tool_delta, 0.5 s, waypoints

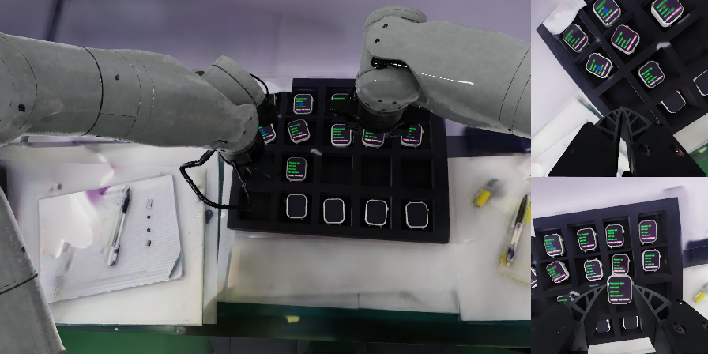R 82 767 275, 0 100 0, 98 0 -19, 37. L -132 782 238, 0 100 0, 75 0 -67, 5. Camera 846, -13 96 26, 99 14 0

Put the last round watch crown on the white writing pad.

R500500500500500499493 L355399489512498465496
